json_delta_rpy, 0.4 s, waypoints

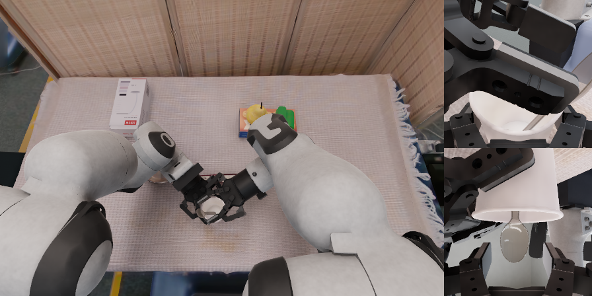R 381 -3 122, -53 78 -34, -83 -56 0, 49. L 387 -21 55, -59 -68 -42, -76 65 0, 63. Camera 238 -72 873, 41 6 -91, 9 -100 -2

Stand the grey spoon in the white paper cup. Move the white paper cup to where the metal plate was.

{"right": {"position": {"x": 41.2, "y": -66.9, "z": 65.5}, "rotation": {"roll": -17.5, "pitch": -10.3, "yaw": -0.2}, "grip": 0.65}}
